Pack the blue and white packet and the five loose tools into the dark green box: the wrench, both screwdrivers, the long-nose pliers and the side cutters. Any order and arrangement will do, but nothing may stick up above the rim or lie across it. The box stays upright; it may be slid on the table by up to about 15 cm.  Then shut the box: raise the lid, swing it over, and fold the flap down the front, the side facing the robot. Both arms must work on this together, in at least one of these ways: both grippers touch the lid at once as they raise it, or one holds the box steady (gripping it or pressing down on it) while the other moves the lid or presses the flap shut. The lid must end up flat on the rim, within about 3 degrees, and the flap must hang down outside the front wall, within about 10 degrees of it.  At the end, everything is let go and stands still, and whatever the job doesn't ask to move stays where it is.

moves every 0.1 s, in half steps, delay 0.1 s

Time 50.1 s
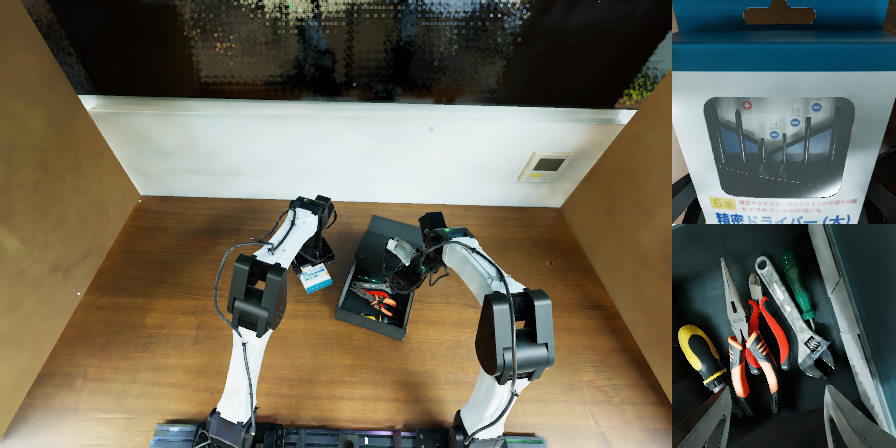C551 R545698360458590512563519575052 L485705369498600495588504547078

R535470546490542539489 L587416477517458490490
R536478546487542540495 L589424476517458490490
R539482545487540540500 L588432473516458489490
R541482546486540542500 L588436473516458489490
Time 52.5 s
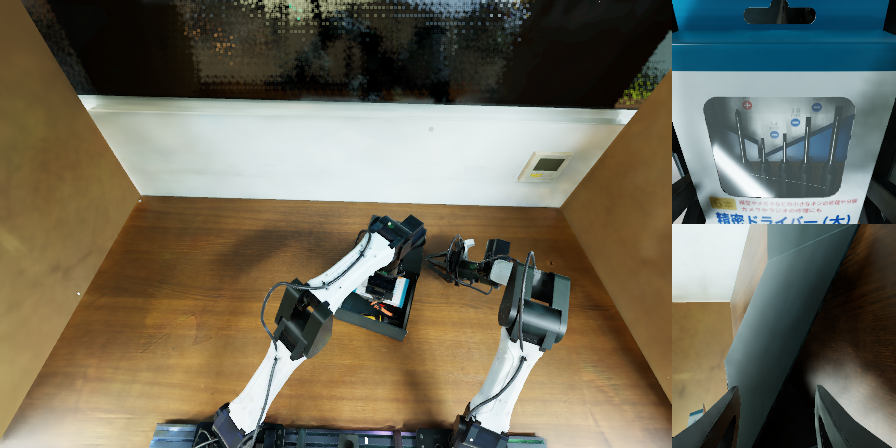C551 R573710383418535546533593487042 L533695352505600506534492594077

R504522491489506521500
R504518491488504519500
R503512493489504515500
R504506495493502510500
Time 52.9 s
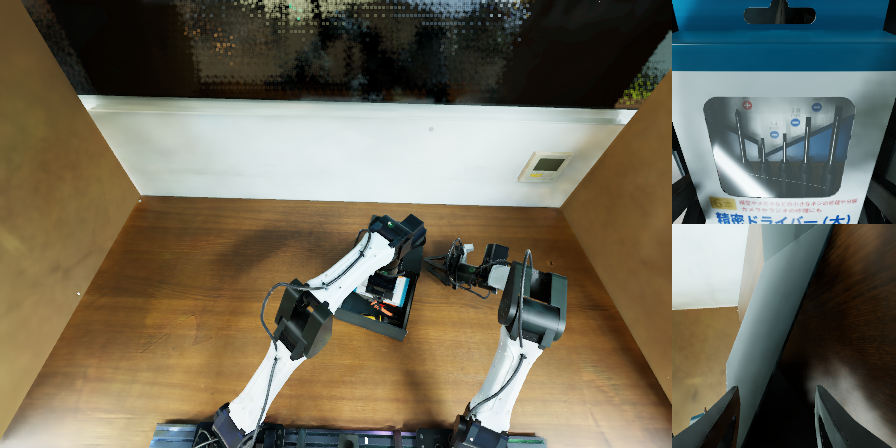C551 R573713382418532547527595483042 L533695352506600507534492594077

R504504495496500509500
R504504495497500507500
R504504495497500507500
R504502495
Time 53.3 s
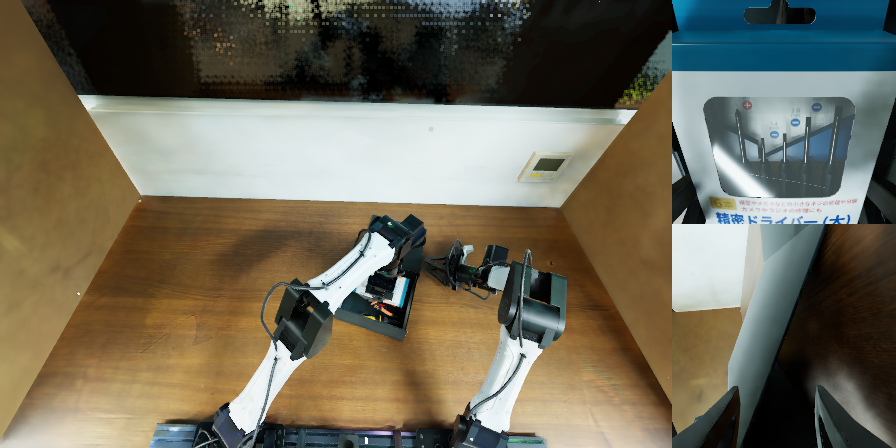C551 R573713382417531547525595482042 L533695352505600506534492594077

R503500497
hold
L500496500
L500494500
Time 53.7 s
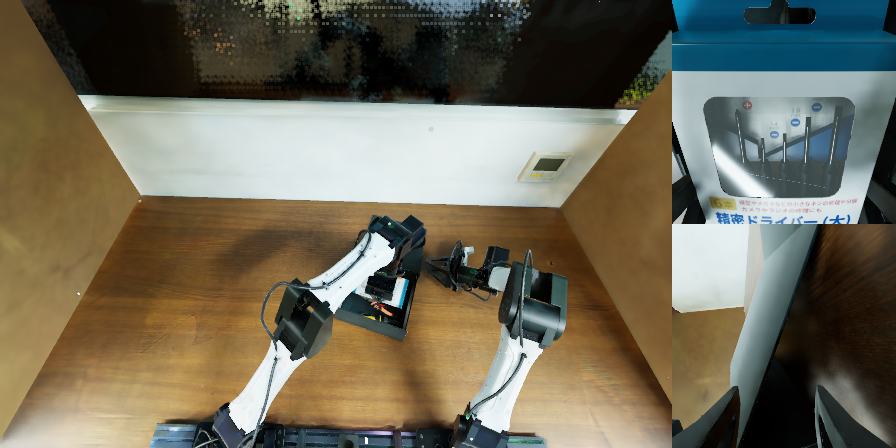C551 R573713381417529547523595481042 L533695352505600506534493594077

L500496500
L501496503
L500496500
L502512501497500501490
L500528500496498505490
L500554500492500509490
L500580500487500514490
L500600500485500513490
L503602503490500509490
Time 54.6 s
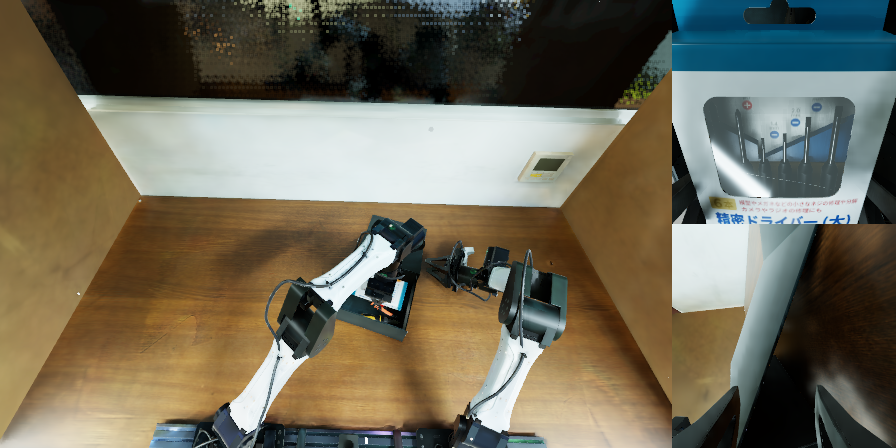C551 R573714381417529547522595480042 L533701352502600502534497594077

L502580501493500506490
L498566499496500505490
L496552498496500505490
L494538498496498505490
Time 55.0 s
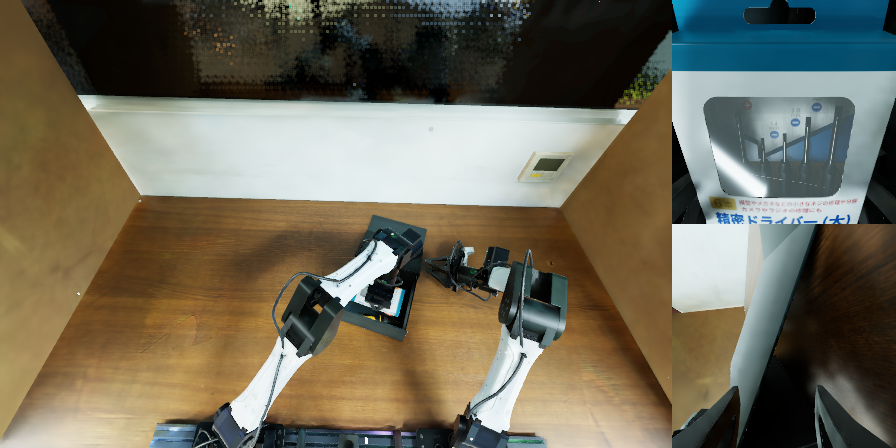C551 R573714381417529547522595480042 L533710352500600500534500594077

L498526499
L499524502
L499524502
L499524502
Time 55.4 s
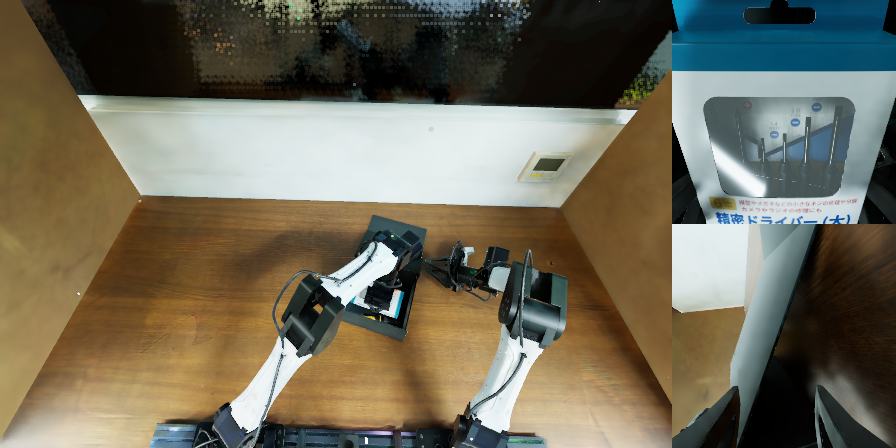C551 R573714381417529547523595480042 L533711351499600500534500594077

L498524499497500503514
L496520498497500503513
L498514499497500501509
L498508499
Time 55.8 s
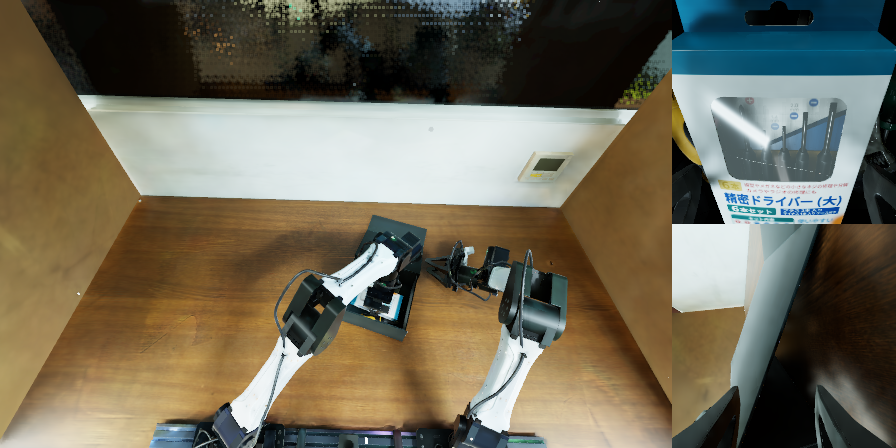C551 R574713381417529547523595481042 L533713351499600499534501594089

L498508499
L498506499
L500484500
L501462498
